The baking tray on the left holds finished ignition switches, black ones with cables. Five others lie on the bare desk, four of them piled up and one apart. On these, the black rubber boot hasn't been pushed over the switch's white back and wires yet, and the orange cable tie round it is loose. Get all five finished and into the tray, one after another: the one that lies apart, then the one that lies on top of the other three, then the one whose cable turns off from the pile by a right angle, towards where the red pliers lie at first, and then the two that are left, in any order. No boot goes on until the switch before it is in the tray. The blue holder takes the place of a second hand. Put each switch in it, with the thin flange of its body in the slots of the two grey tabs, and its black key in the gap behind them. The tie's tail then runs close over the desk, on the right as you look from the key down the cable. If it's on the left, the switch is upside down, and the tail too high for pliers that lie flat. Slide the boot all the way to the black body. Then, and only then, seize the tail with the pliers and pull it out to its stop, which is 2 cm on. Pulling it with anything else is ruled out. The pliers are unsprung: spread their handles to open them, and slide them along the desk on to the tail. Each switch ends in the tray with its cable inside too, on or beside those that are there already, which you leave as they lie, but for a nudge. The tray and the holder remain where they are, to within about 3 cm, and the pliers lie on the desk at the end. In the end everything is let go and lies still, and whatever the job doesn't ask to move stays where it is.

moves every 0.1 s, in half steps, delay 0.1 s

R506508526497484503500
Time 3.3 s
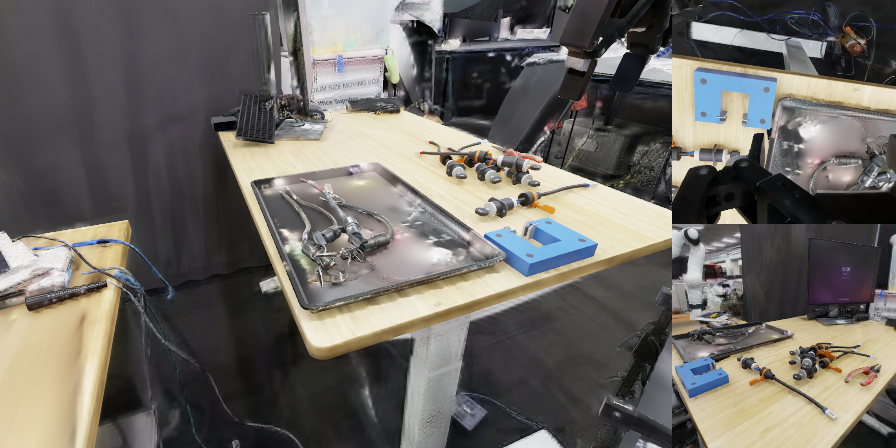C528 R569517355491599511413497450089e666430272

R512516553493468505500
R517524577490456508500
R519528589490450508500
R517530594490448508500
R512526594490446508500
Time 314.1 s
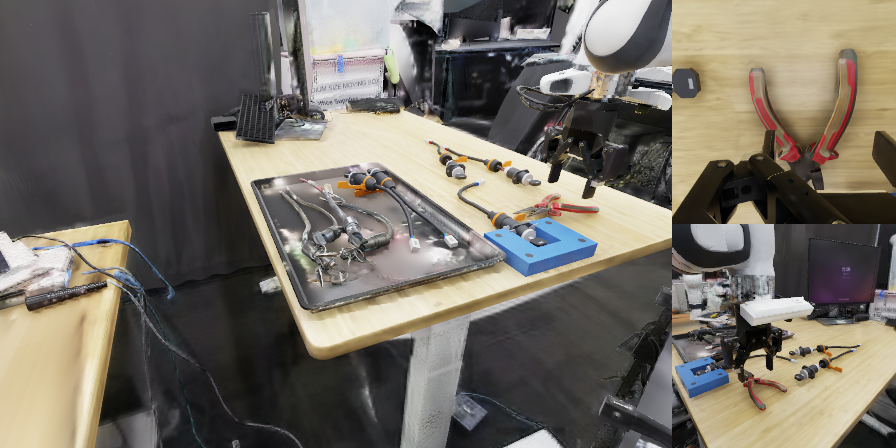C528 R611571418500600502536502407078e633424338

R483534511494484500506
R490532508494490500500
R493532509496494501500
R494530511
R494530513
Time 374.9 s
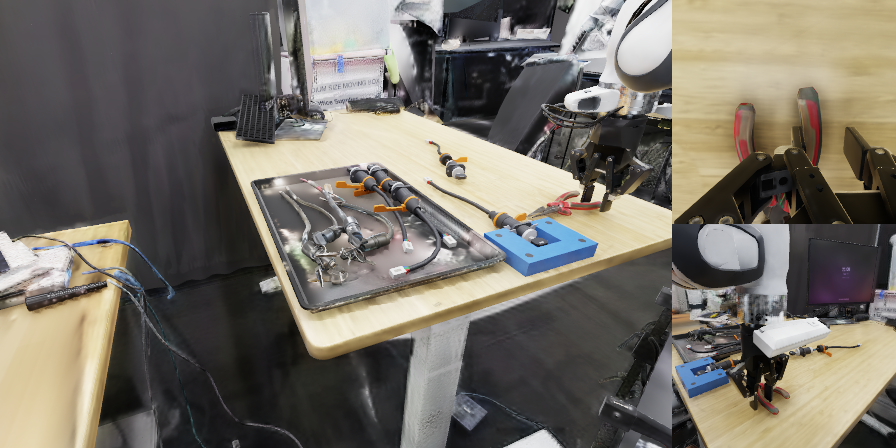C528 R626578417502600498540497408035e643427343

R490514512504500505500
R487516518504500505539
R484518521504500505539
R486518520501500504536
R487518522501500504527
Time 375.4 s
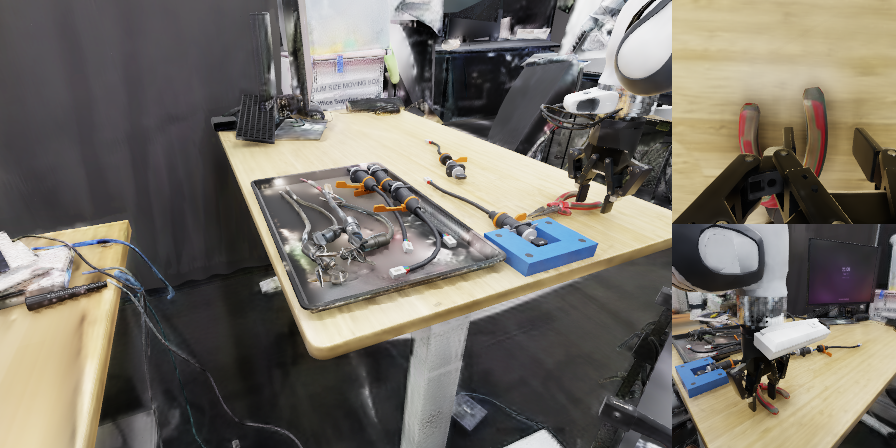C528 R625579417501600499540499408052e643427344

R487518527501500504518
R488516526501502504509
R487514528
R485512529
R488512526
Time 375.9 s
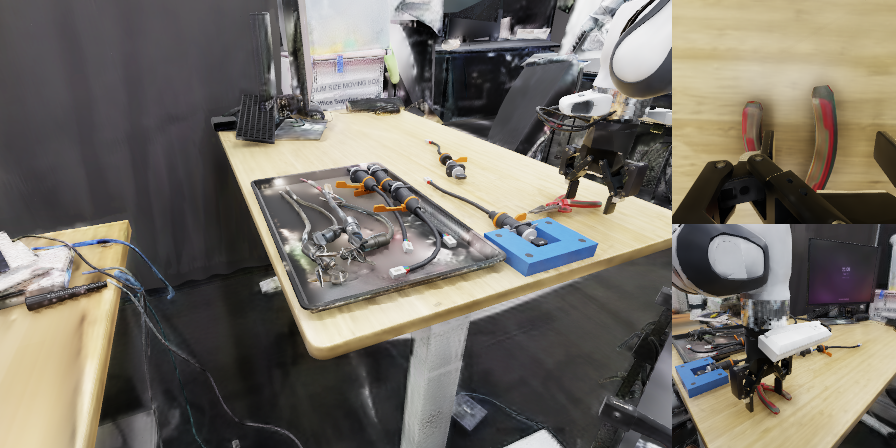C528 R624580419501600499540499408075e643428346

R487512527
R487512528
R488512526
R491512521
R493510515
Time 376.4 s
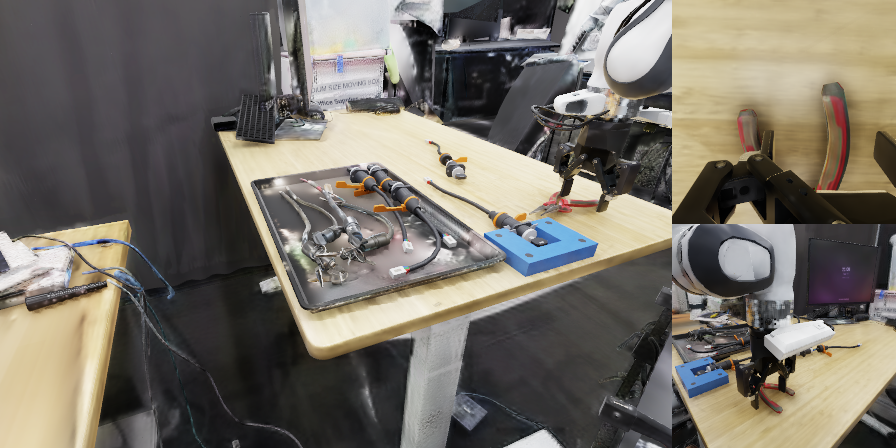C528 R623580422500600500539500408075e644429348

R498508505
R500506500
R502504495
R505502490
R507500485
R508498482
R511496479
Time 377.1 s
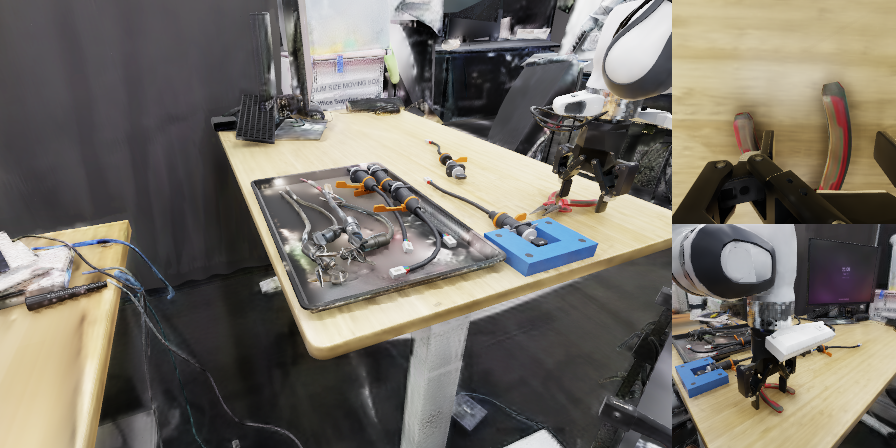C528 R623581422500600500539500408075e644430348

R512492476
R512490476
R510488481
R507488485
R504488488
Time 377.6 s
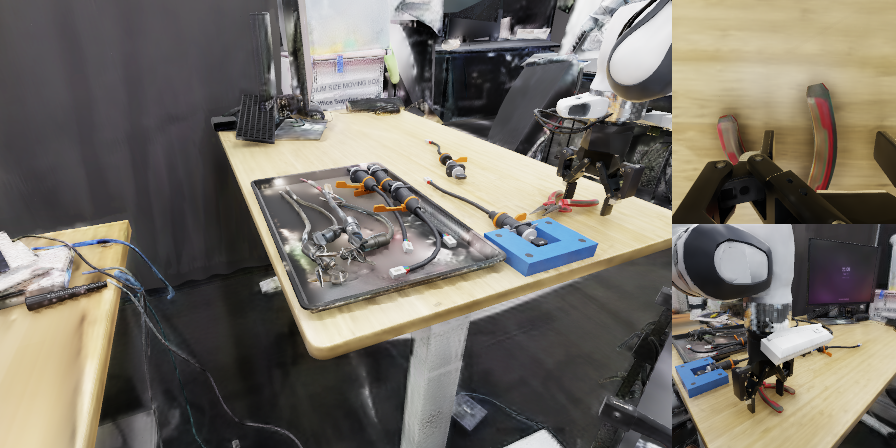C528 R624581420501600499539499408075e644429348

R503490490
R503490490
R503492490
R502492493
R500494496
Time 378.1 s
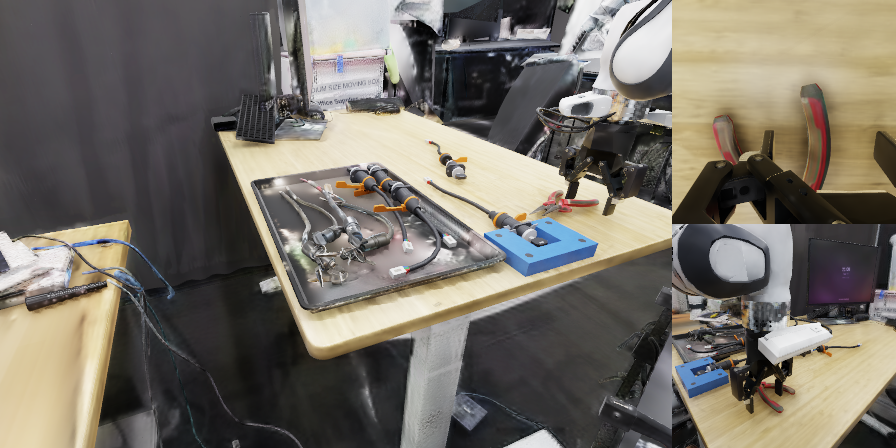C528 R624581419501600499539499408075e644429347

R499496498
hold
hold
hold
hold
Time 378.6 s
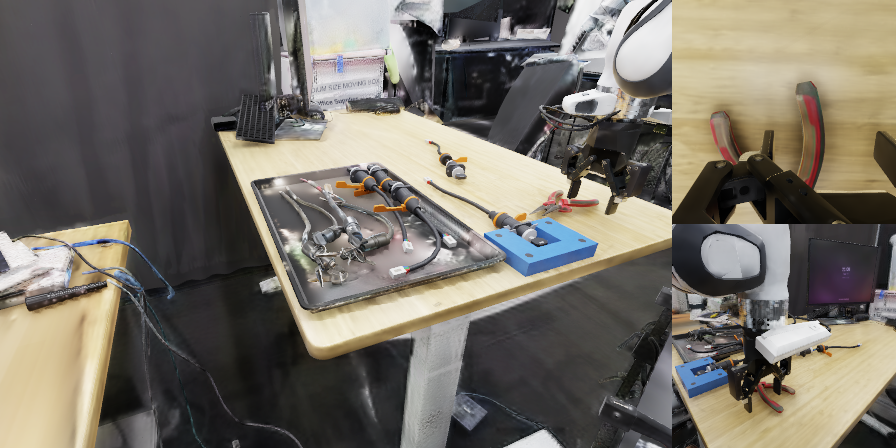C528 R625580418500600500539500408075e644428345

hold
R498502501500500500460
R498502501500500500460
R498502501500500500460
R498502501500500500460
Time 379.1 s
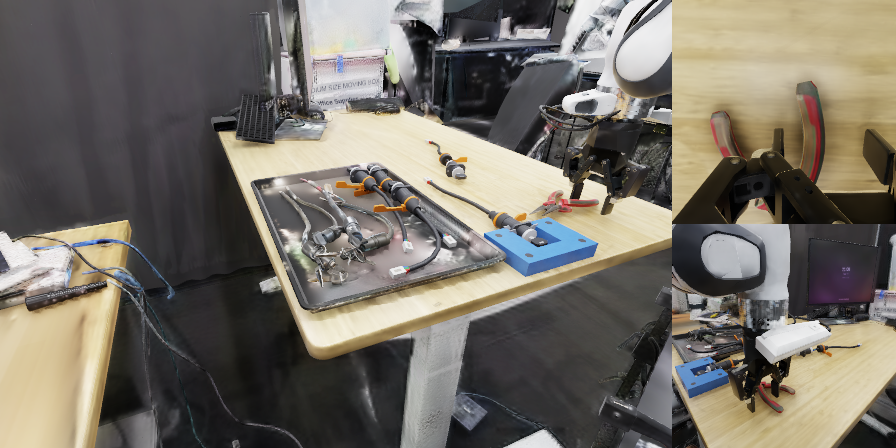C528 R624580418500600500539500408057e644428345

R498502501500500500460
R498502501500500500460
R500502500500500500467
R500502500500500500476
R500502500500500500481
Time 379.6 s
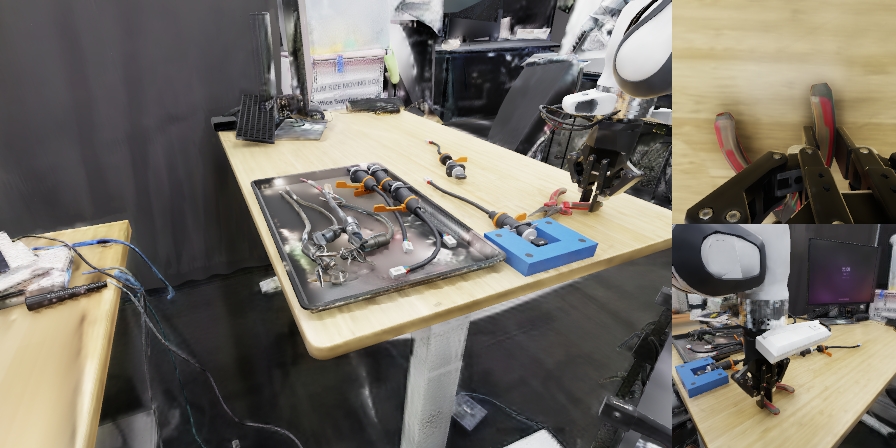C528 R624580419500600500539500408019e644428345

R500502500500500500481
R500502500500500500482
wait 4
R499502496500508500490
R498502494500518500490
R496502491498528501490
R495502487497534499490
R496502489497526499490
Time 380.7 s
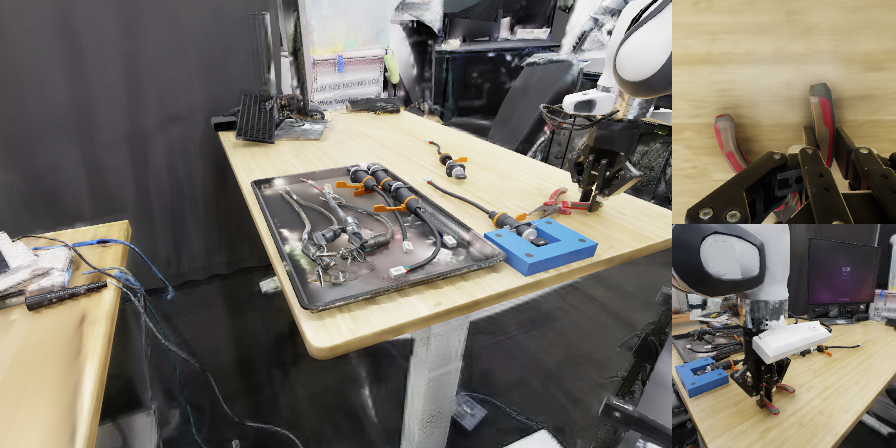C528 R624580419499600500533500406018e644428345

R498502488499518498490
R492502486497512499490
R487502482497508499490
R481502479497506499490
R478502476497506499490
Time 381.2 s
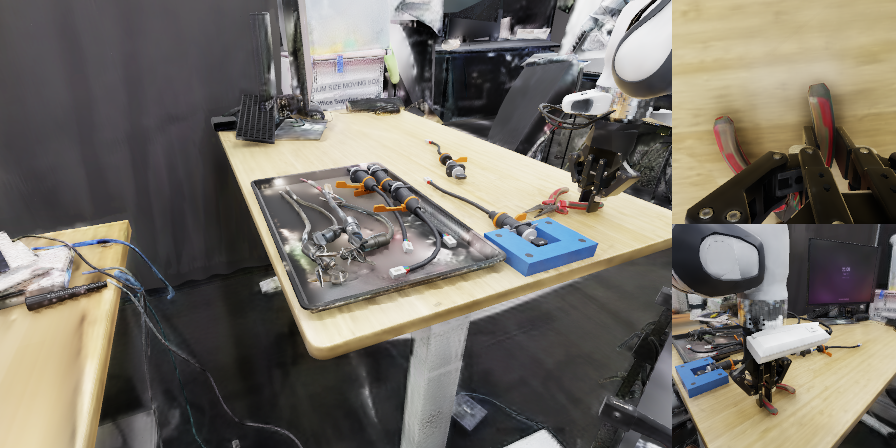C528 R624580418499600500526500404018e643428345

R479502478
R478502476
R478502476
R481502477
R484502480
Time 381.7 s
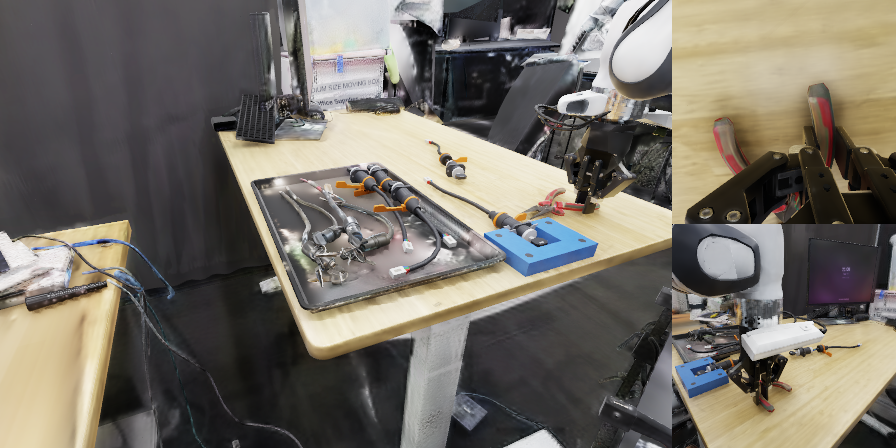C528 R621580417500600500526500403018e642427345

R487500482
R490500485
R492500484
R492500484
R492500484
R492500486
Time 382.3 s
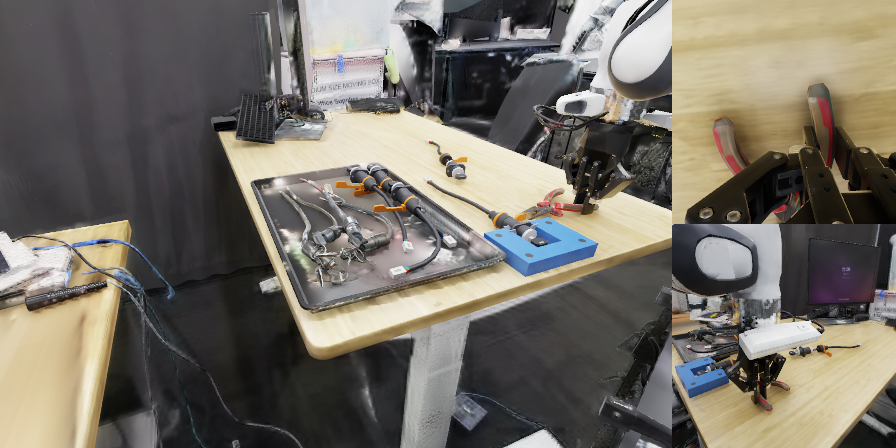C528 R620580416500600500525500403018e642427345

R493500488
R496500489
R497500493
R499500492
R500500494
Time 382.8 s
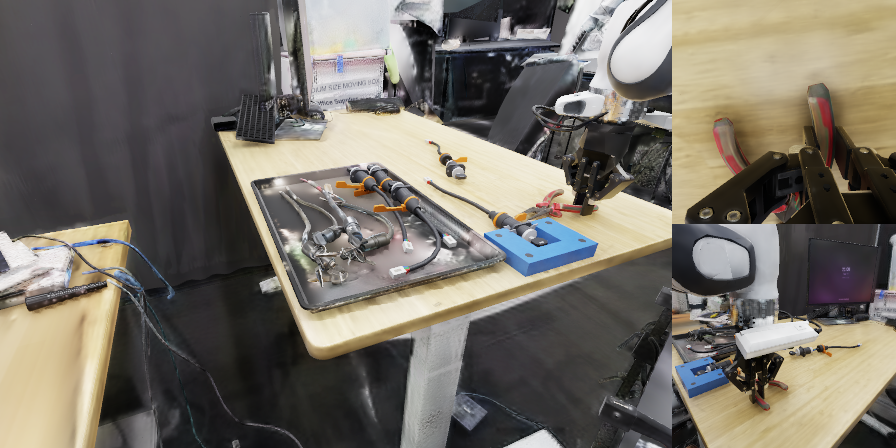C528 R619580415500600500524500403018e641427344

R500500494
R500500496
hold
hold
hold
R502500499500500500516
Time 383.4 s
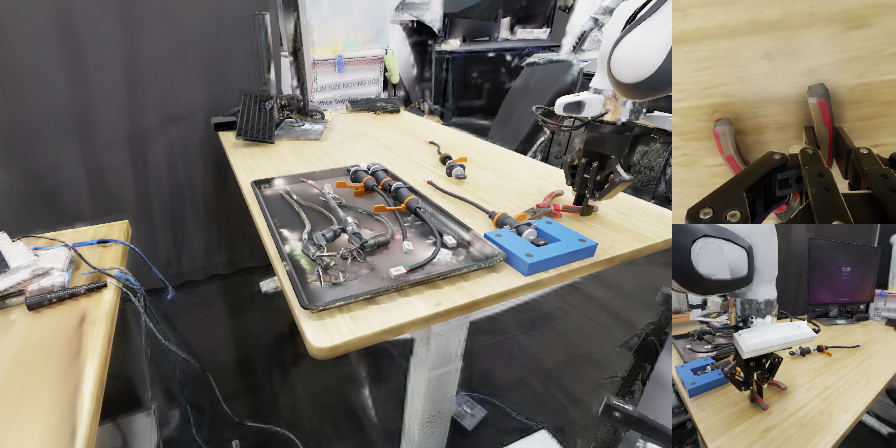C528 R619580415500600500524500403018e641427344

R502500499500500500516
R502500499500500500516
R502498506500500500508
R502494512
R501494515
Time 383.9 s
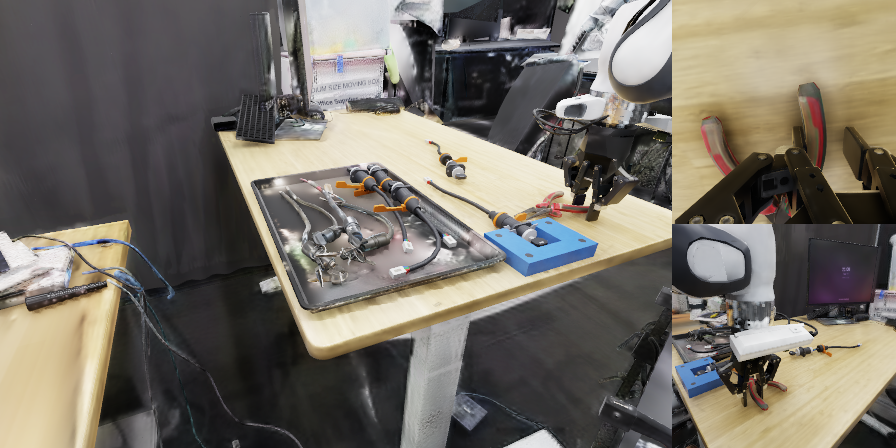C528 R619581413500600499524499403034e641427344

R501494515
R502494512
R502496510
R501498504
hold
R503474503
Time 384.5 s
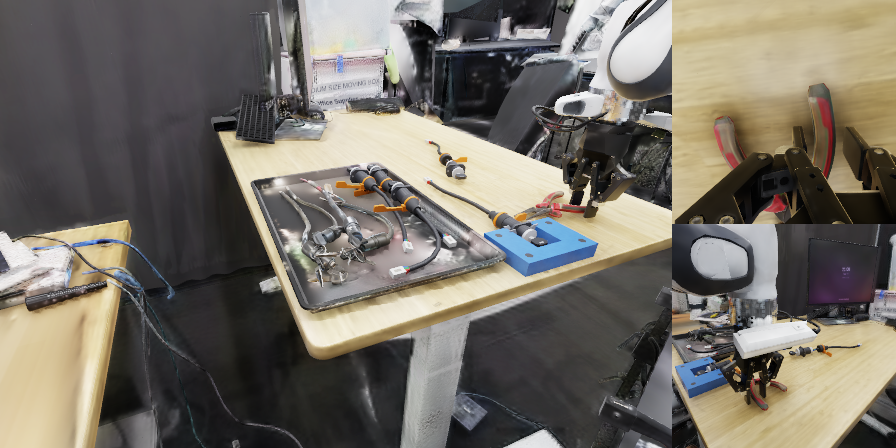C528 R619580415500600500524500403034e641427344

R502446506
R490442512
R480446514
R473466513502486499540
R469482510500478500540
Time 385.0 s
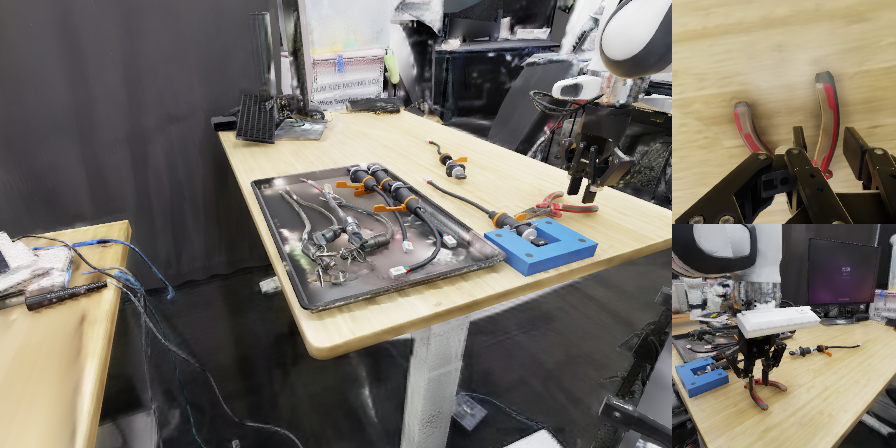C528 R617573417500600499523500403036e639425340

R469494510500472500540
R470498511500468500540
R471506513500466500533
R471514513500466500524
R479528512498474501515
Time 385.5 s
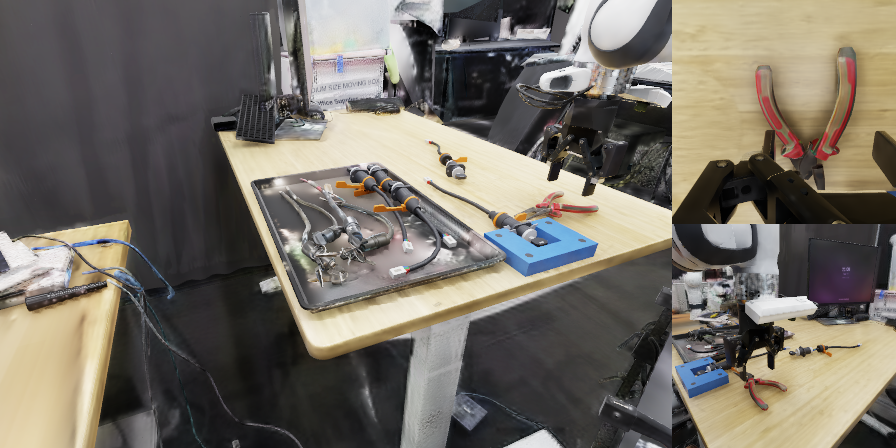C528 R611570418500600500537500407078e638424339

R486540509498484501506
R492546507498490501500
R497546508500492500500
R495542510
R494532513
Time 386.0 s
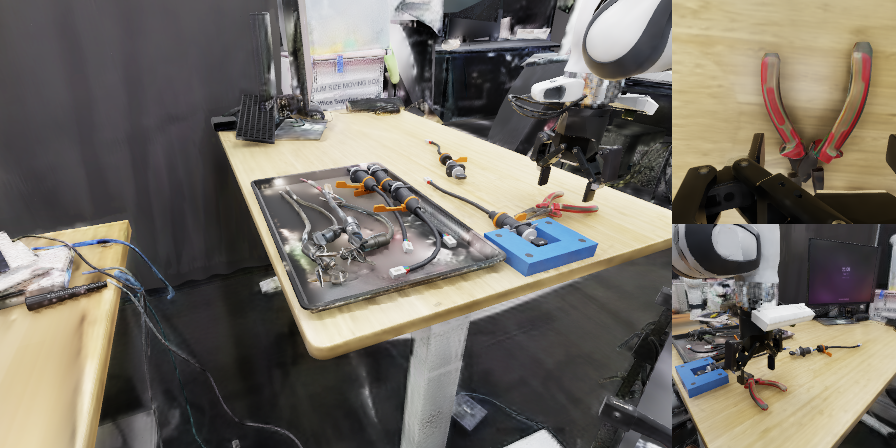C528 R610574418501600498545498411089e639426343

R492530514
R492530514
R492532514
R494532511
R494528511
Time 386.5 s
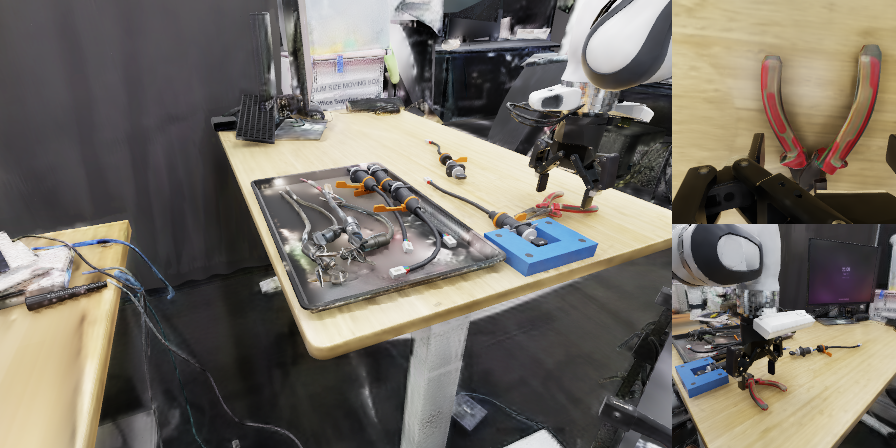C528 R610578418501600498546498411089e640428346

R494522511
R492518512
R492514512
R494514511
R495514508
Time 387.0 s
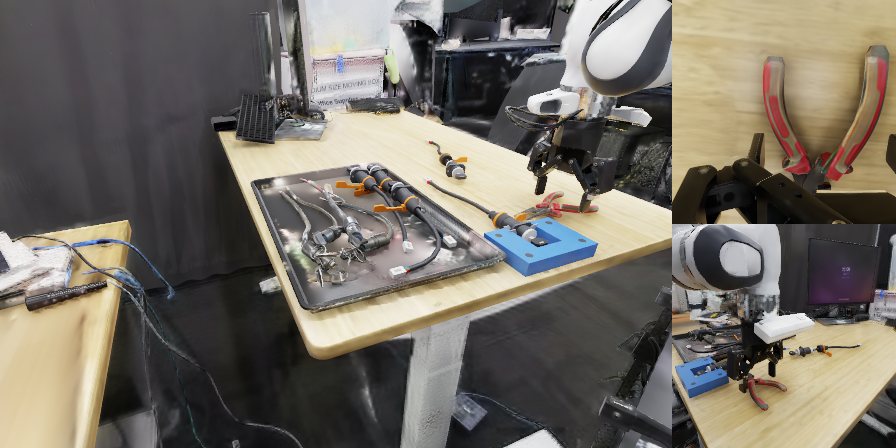C528 R610579419501600499546498411089e640429348

R496510506
R497506503
hold
hold
hold
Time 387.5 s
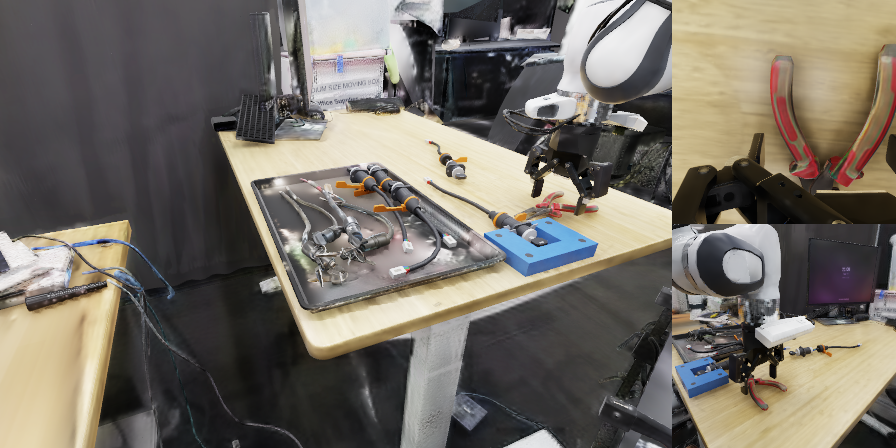C528 R609581420500600500546500411089e640430349

hold
R502498499
R501498497
R501498497
R501498497
R501498497
R501498497
R501498497
R501498497
R501498497
R501498497
R501498497
R501498497
R501498497
R501498497500500500460
R501498497500500500460
R501498497500500500460
R501498497500500500460
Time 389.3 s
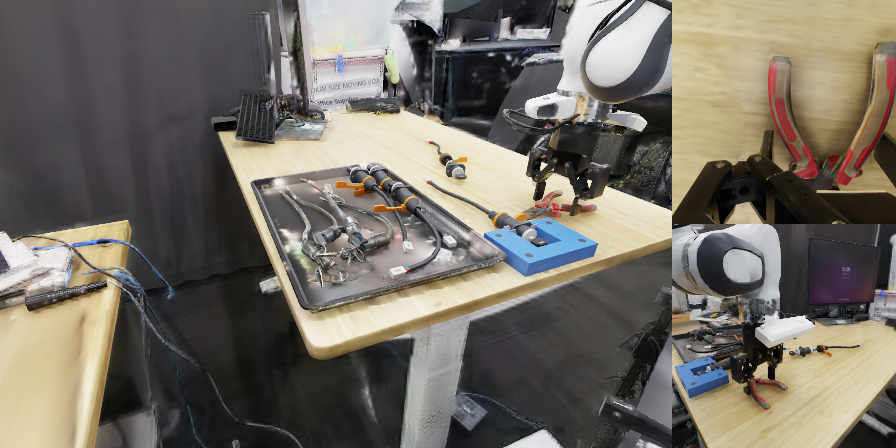C528 R609581420500600500546500411071e640430349

R501498497500500500460
R501500497498500501460
R501500497498500501460
R501500497498500501460
R501500497498500501460
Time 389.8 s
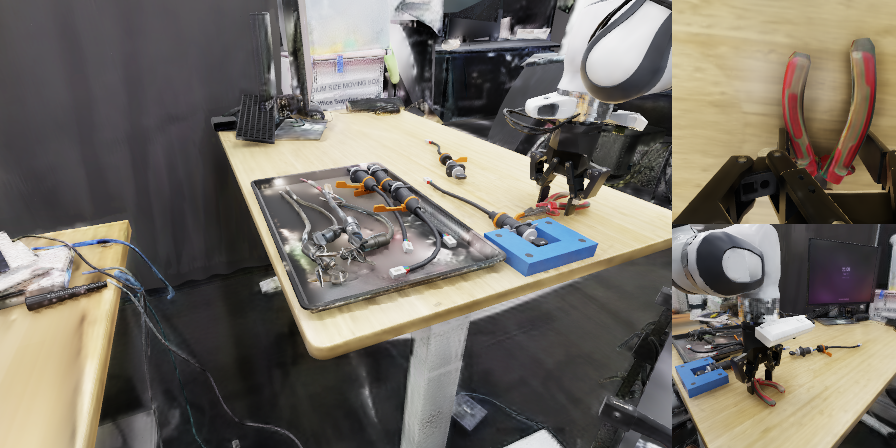C528 R609581420500600500546500411055e640430349

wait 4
R510500503
R519500505
R527500509
R533500513
R539500517
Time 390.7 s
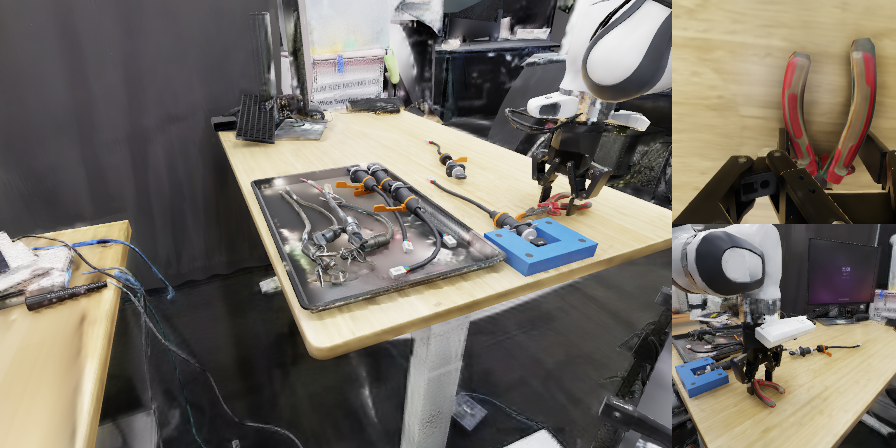C528 R610581420500600499545500411055e641430349

R541500518
R541500518
R538500520
R538500520
R536500522
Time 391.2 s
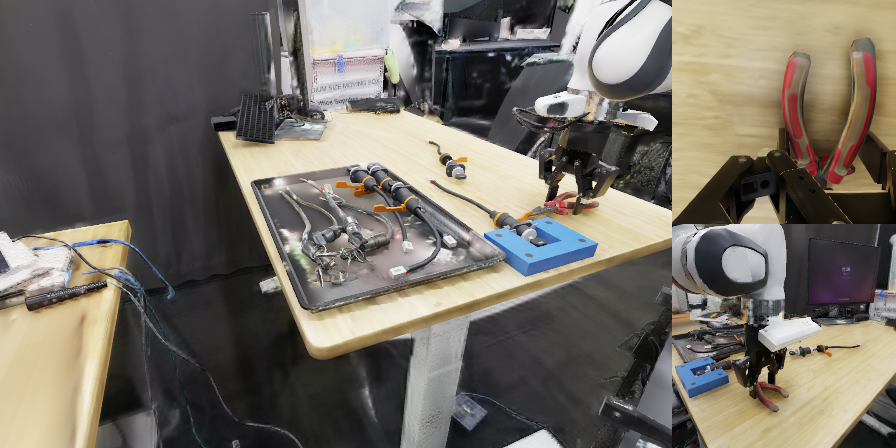C528 R614581421499600499544500410055e642430349

R534500521
R529500519
R526500518
R526500518
R526500518
R526500518
R526500518
R526500518
R526500518
R521500516
R518500513
R512500510
R507500508
R507500508
R509500507
R507500508501496497523
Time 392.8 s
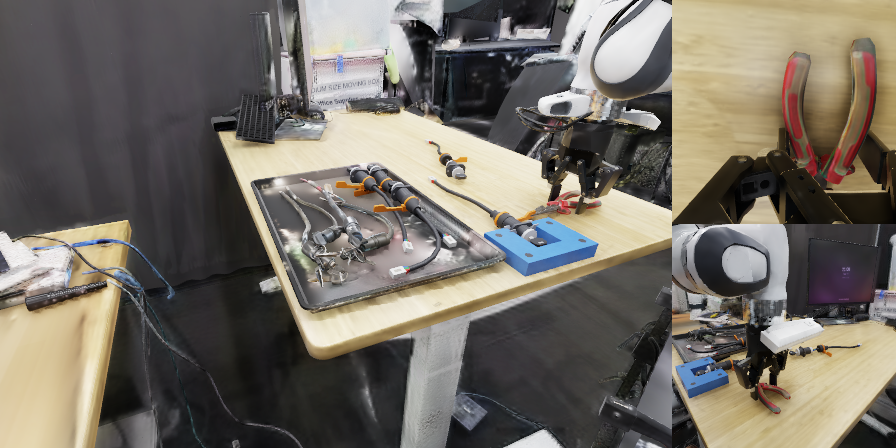C528 R615581421499600499544500410055e642430349

R507500508501496497523
R507500508501496497523
R508500510501496497516
R507500508501496497507
R505500509
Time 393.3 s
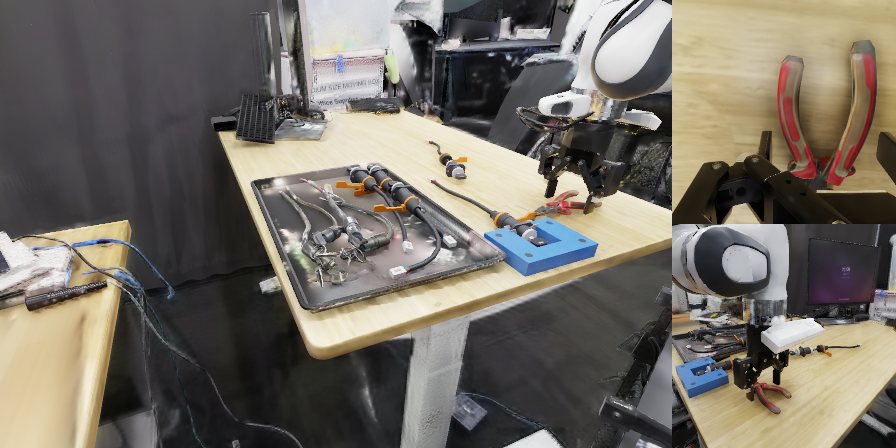C528 R616581421499600499545500410078e643430349

R501498508
R498500507
R497500503
hold
hold
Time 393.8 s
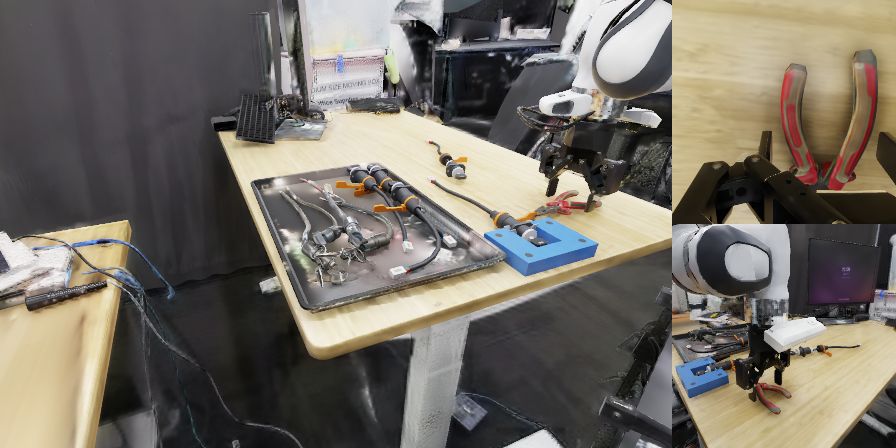C528 R616580422500600500546500411078e643430349

hold
R497486499
R497468499
R495452498
R492440495
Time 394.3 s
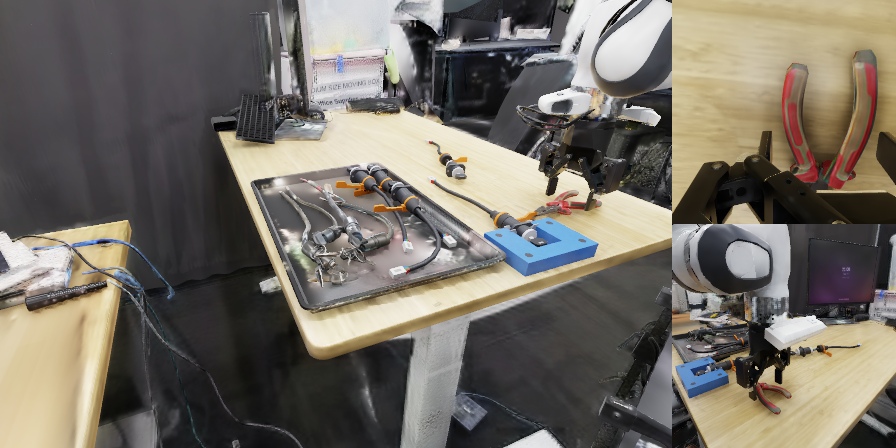C528 R616579422501600500546499411078e642429348

R493436492
R494436490
R484454480498486505474
R471472470496468506474
R462488463495456508477
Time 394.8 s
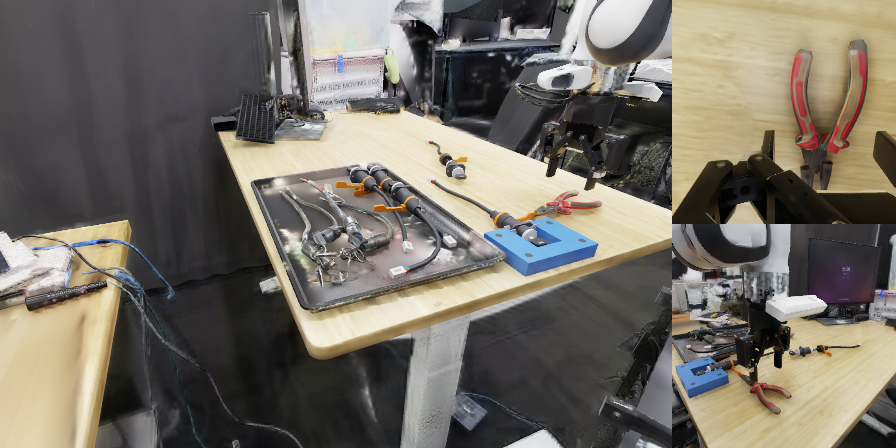C528 R613569423501600500550499413070e639425341

R457496461493452509487
R457500461493450509500
R458498463492448507500
R456498463492448507500
R454498464493448509500
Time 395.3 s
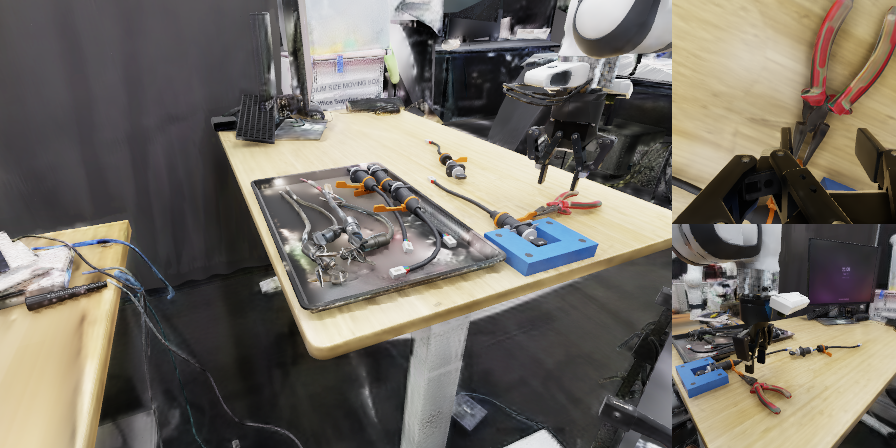C528 R605568418499600495575498434051e638425339

R453498467493448509500
R454498468493448509500
R454500468493448509500
R453500471490448508500
R451500472490448506500
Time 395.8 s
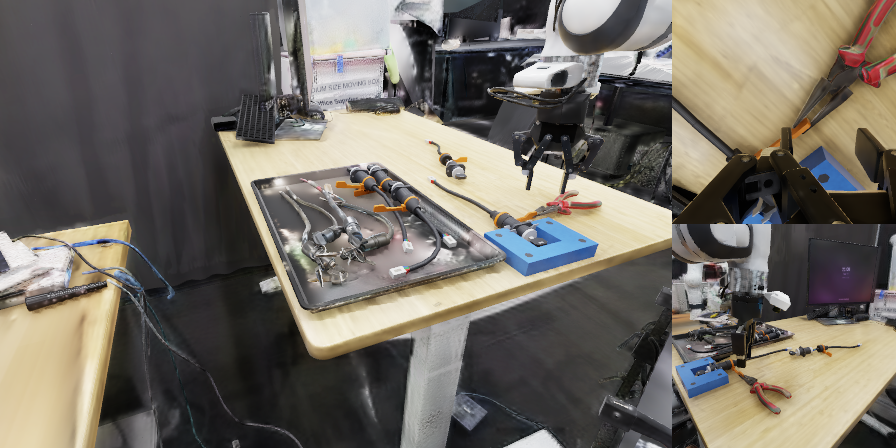C528 R596567412499600491594497465051e637424339

R449500474490448506500
R447502480490446506500
R445504480490446506500
R443504479490446506500
R443504479489446504500
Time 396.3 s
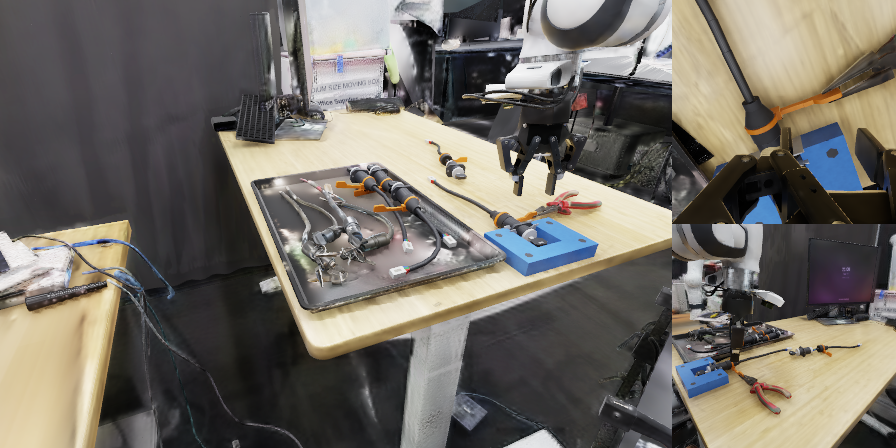C528 R589567406503599485600497499051e635425340

R441504480489446504500
R441504480489446504500
R451516484490458506500
R463528488491470505500e528532556
R477538491494482507500e538536560
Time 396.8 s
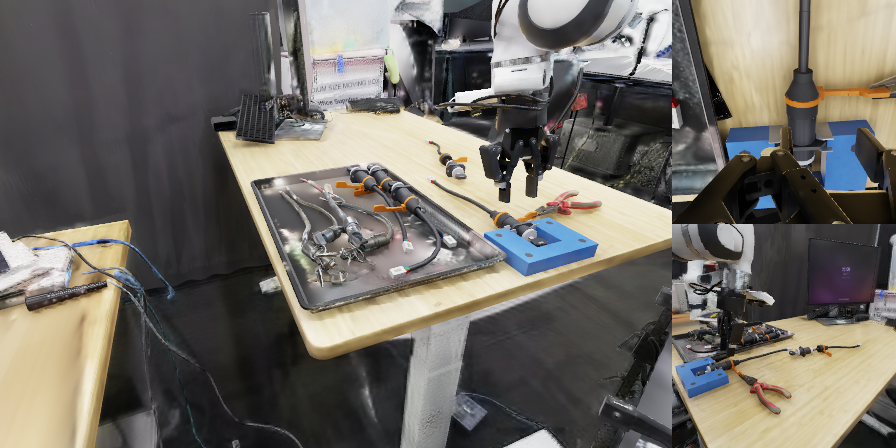C528 R580567402510598483595496532051e635427344

R483544494494492507500
R486534497495500508500
R482530498497504508500
R483526500498506507500e537528540
R483524500500506506500e536528538
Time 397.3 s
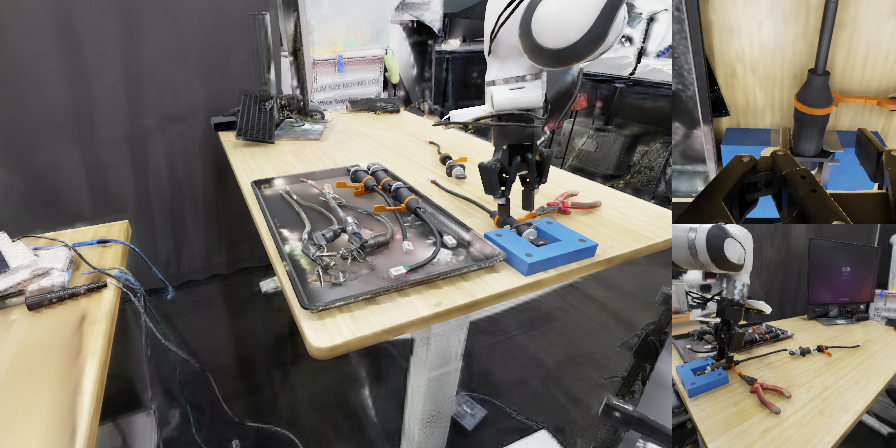C528 R581573400512597481592497539051e638431351

R481518501499506509500
R480518499497508510500
R480518499499508509500
R480520499499506509500
R480520499501506508500e531526531
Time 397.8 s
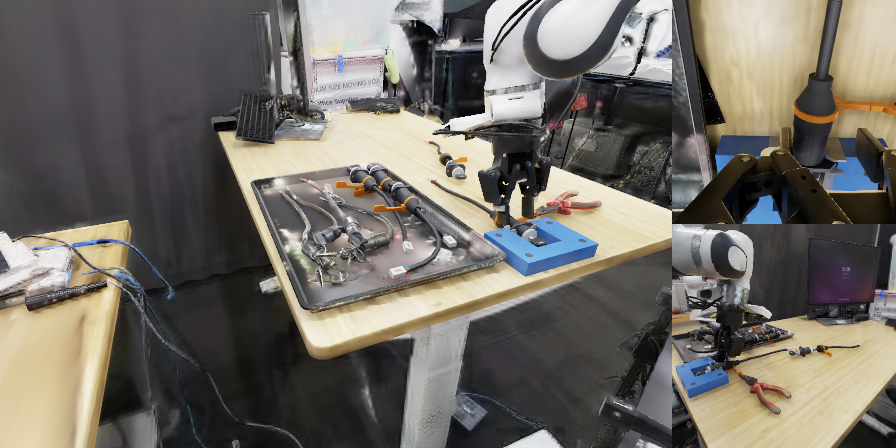C528 R581576400512597480592497539051e641434355

R481516501501506508500e530524527
R479512502499508509500
R478506500499508509500
R477502502499506509500
R479500502501506508500
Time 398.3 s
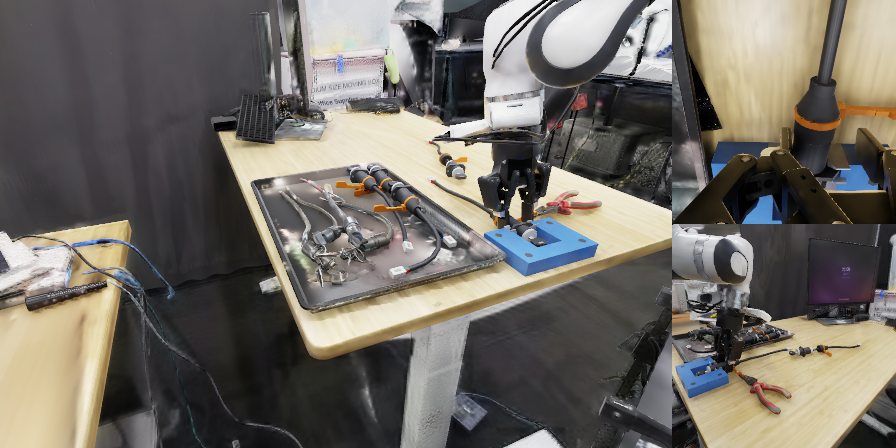C528 R581579400512597480592497539051e643436357

R479500502501506508500
R483500500500506506500
R487502501500504506500
R492504501
R496502501
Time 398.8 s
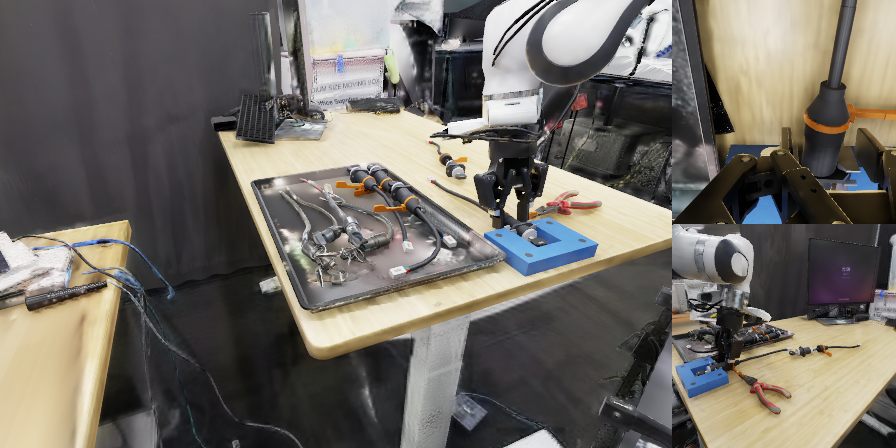C528 R579579400508598480593500537051e644437358

hold
hold
hold
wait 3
R502500499502500499460
R502500499502500499460
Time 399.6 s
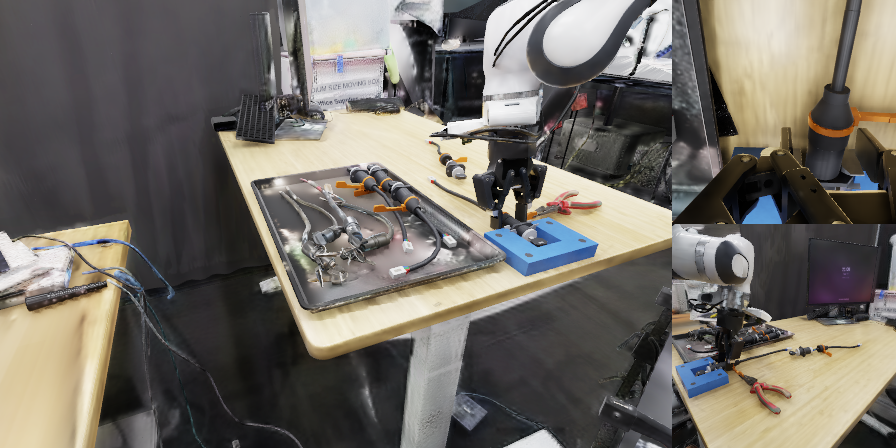C528 R578579400507598480593501536050e645437358

R504500499501500497460
R504500499499500498461
R504500499499500498471
R503500497499498498471
R503500497499498498471
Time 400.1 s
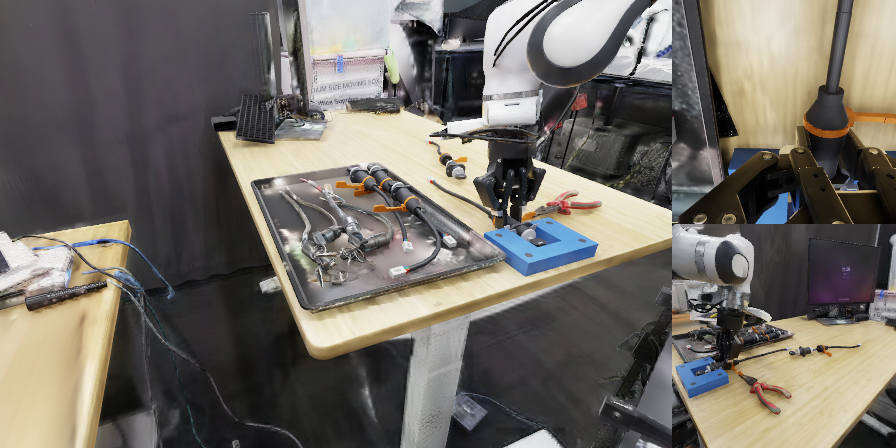C528 R578579400507598480593501536029e645437358

R503500497
R503500497
R504500499
R503500497
R503476497
R503452497
R504408499
R504374499
R500350504500502500490e514438407
R497344510e515446411
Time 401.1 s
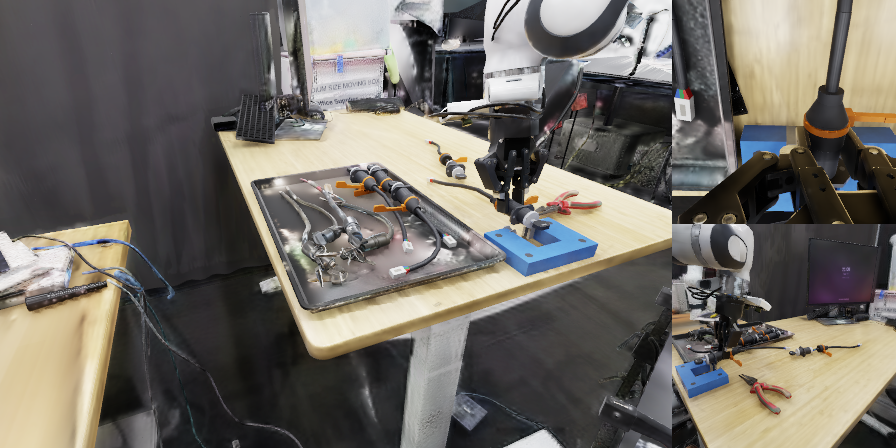C528 R577568400507598480593500536029e645432352

R492384518502518499490
R486422525500534500490
R478456528498548501490
R470472529496556501490e503510518
R462480534496560501490e499516530
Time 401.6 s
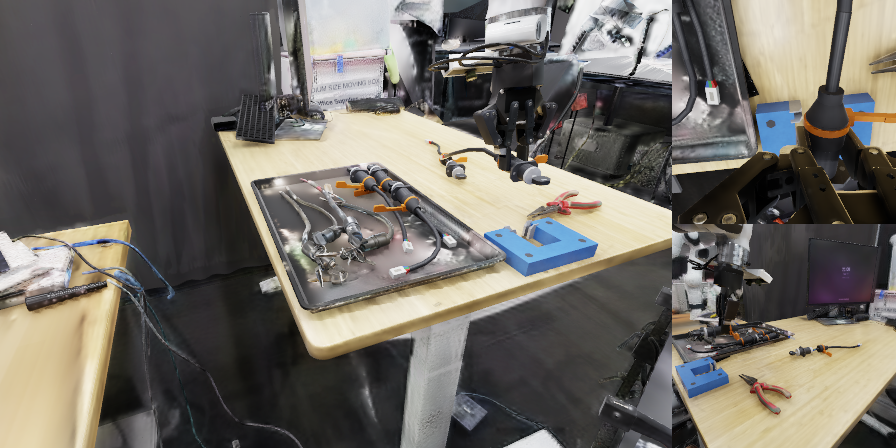C528 R575551402507598481598497522029e644427343

R454484537494560502490
R446486538494560502490
R444488539493560503490
R444488539493562503490
R444490539493562505490
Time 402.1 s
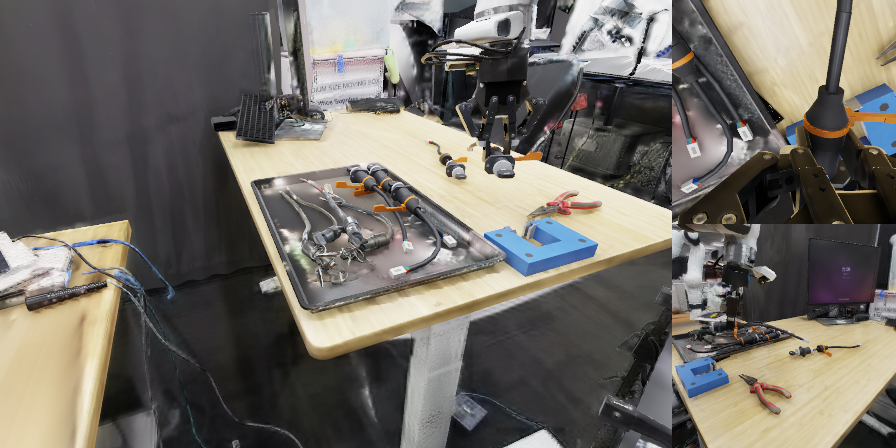C528 R569550407502598480599495486029e642428346

R447490540493562505490
R446492542493562505490
R444494543493562505490
R442494544495562504490
R442496546496562506490
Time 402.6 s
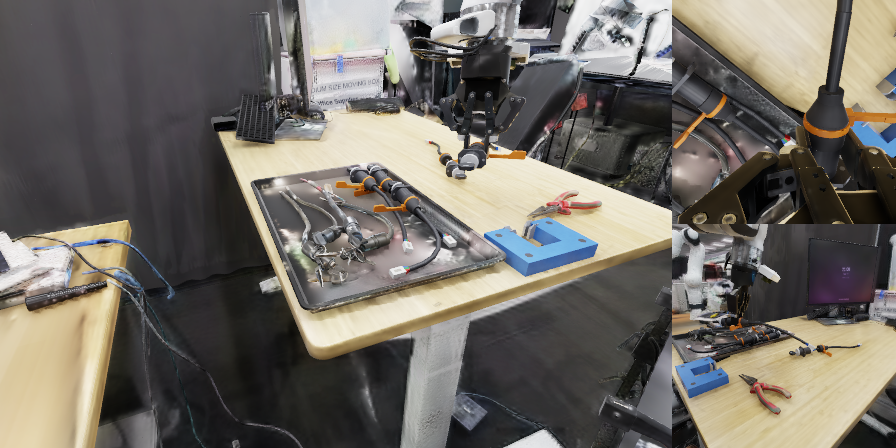C528 R562550412497598480587492451029e640431350

R441496546496562506490
R443498547496562506490
R443498547496562506490
R443498547498562505490
R443500547497562503490
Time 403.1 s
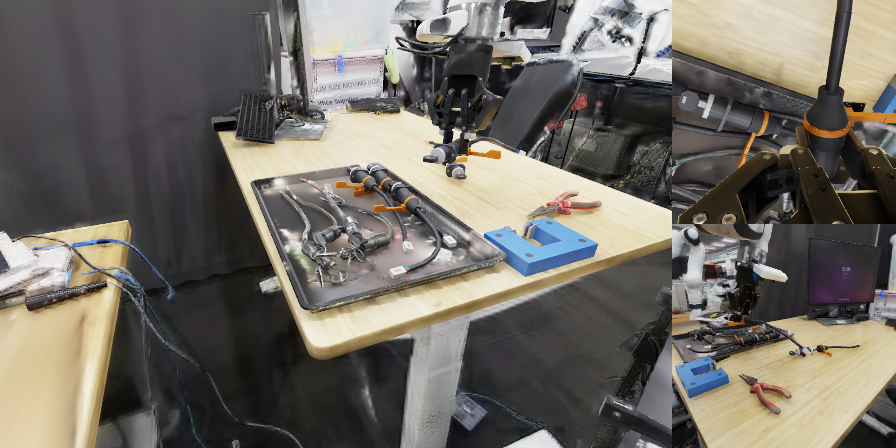C528 R554549418491598482564492423029e636433354

R440500544496562506490
R435500542494562507490
R435500542495562508490
R433500543495564508490e470520522
R433502543495564508490e469520520
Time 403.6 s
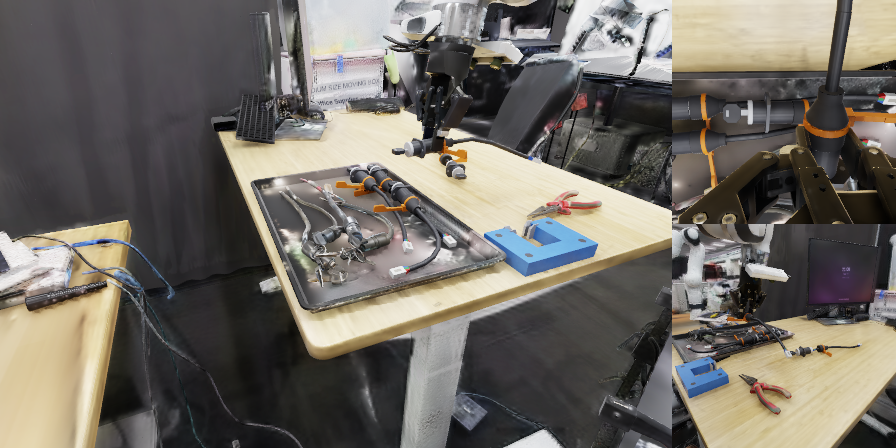C528 R545549423485598486532491406029e632435356

R434502540494562507490
R434502540494562507490
R434504540494562507490
R437504541494562507490
R437506541494562507490
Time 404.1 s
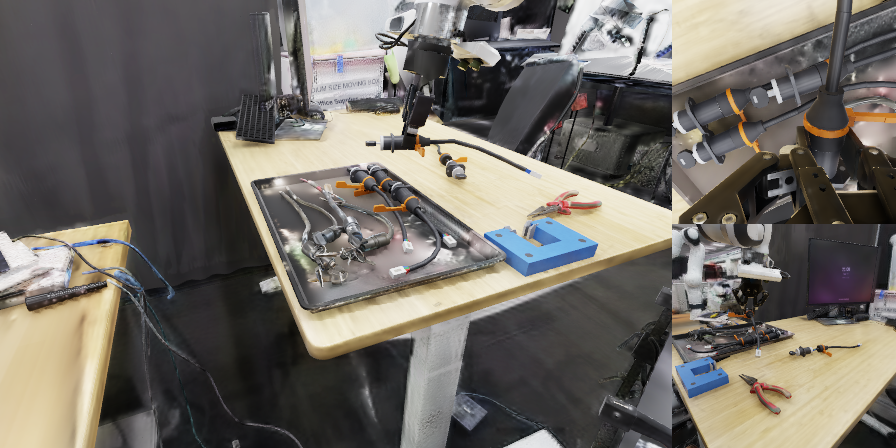C528 R534549427480598491495490401029e626437357

R437506543494562507490
R437508543494562507490
R437508543492562507490
R437510543492562507490
R437510543494562507490
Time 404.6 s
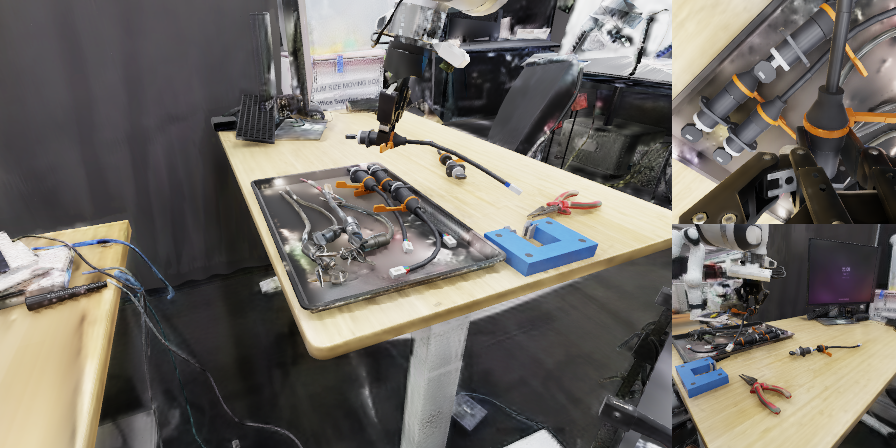C528 R524548432477597498460489409029e620439358

R437512543494562507490
R439512543494562507490
R441514542494562507490
R447520542496562506490
R453528539495562504490
